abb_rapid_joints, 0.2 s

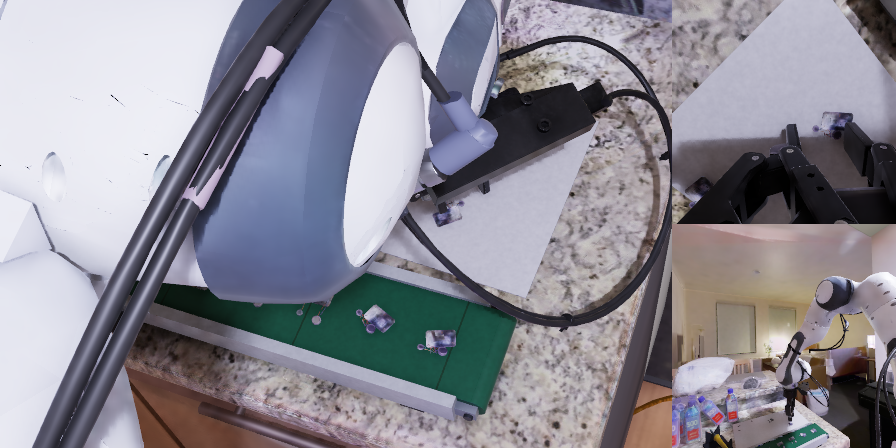R joints -17 29 4 -123 -5 151 -39, 549 -128 32, -1 -1 -100, -48 87 0, 39. Camera 9 -204 863, 51 19 -84, 10 -98 -16
MoveAbsJ [-17.1,29.0,3.9,-123.2,-4.6,151.3,-38.6], vmax, fine, tool0;
g_MoveTo 38.7;

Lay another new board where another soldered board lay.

MoveAbsJ [-21.6,33.1,7.0,-114.1,-6.4,145.8,-53.2], vmax, fine, tool0;
g_MoveTo 38.5;
